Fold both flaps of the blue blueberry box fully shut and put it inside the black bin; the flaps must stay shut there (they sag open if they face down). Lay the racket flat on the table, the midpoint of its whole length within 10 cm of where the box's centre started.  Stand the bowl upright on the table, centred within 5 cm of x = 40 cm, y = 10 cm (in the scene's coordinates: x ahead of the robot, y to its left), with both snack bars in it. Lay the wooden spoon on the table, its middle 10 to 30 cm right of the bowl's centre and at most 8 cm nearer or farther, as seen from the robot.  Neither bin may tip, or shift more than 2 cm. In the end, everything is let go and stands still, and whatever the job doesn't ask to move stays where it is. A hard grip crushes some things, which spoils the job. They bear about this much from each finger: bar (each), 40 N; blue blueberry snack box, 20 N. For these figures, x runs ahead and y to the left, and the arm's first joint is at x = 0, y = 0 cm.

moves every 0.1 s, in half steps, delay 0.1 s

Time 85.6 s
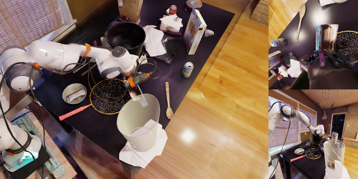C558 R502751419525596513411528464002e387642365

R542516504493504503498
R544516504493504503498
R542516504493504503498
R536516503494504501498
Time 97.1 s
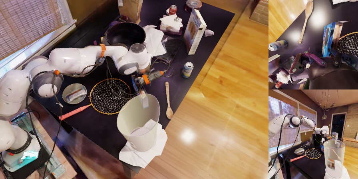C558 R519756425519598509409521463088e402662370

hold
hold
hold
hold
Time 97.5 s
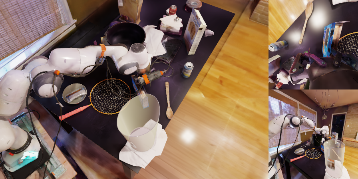C558 R519756425519598508409521464088e402662370

hold
R494490499
R492482497
R477482492500500500476
R460480485500500500476
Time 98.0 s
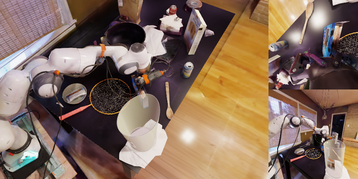C558 R520756425520598508409521464087e402662370

R436488474500500502479
R415494466500500500488
R417500466
R421504465
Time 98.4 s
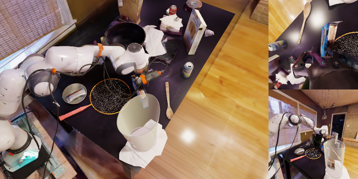C558 R516755424519598507409520463064e399658370

R435502468
R447498470
R456494472
R464492475
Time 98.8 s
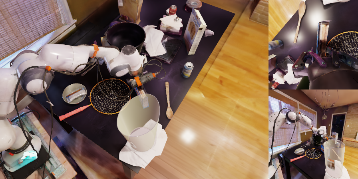C558 R507757421518598507409520463064e395651368

R467492478
R469494478
R469494480
R471496480
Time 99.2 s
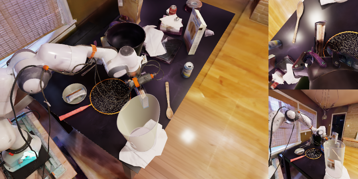C558 R505758420518598507409520463064e393649368

R473496481
R473498481
R475500479
R475502479
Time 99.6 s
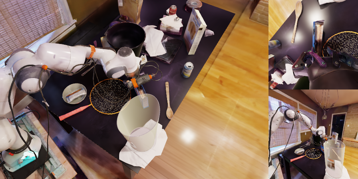C558 R503758419518598507409520463064e392648367

R479504482
R481504484
R483502485
R484498487
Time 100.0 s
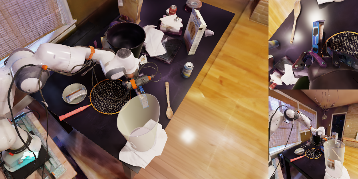C558 R502760419518598507409519463064e392647367

R486496487
R486496487
R486486487
R486476487
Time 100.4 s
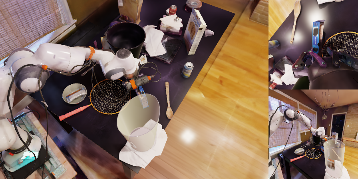C558 R502760419519598507409520463064e392647367

R499468494499502506507
R514464501496502511507
R522474502495502515506
R528484505495500513500
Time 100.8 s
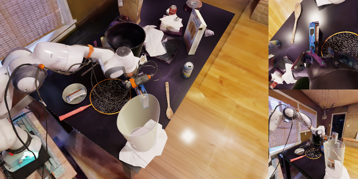C558 R501756418517598507409518464072e391646367

R533500506496500511500
R533512508496500511500
R533518510496500511500
R532516514496500509500
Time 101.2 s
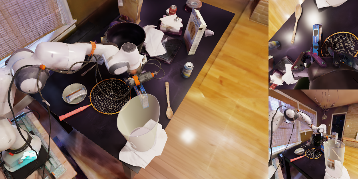C558 R503752418513599505408514464072e393648367

R528514513497500508500
R520514512499500506500
R515512509
R511512506
